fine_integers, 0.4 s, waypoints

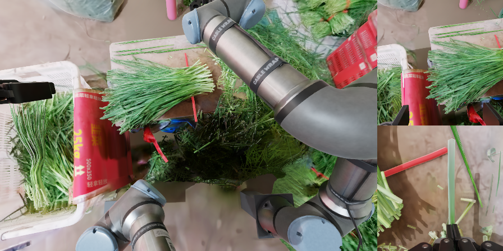R 731 -70 95, 0 0 -100, 97 -23 0, 4. L 372 353 433, 49 0 -87, -1 -100 -1, 87. Camera 222 60 738, 22 -3 -98, -3 -100 2
73059,-7007,9500,-24652,-19420,37,350,37185,35287,43315,-30326,229,-7952,8731

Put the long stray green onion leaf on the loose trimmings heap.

67342,-19214,9536,-24656,-19416,25,328,37185,35288,43319,-30325,229,-7953,8733
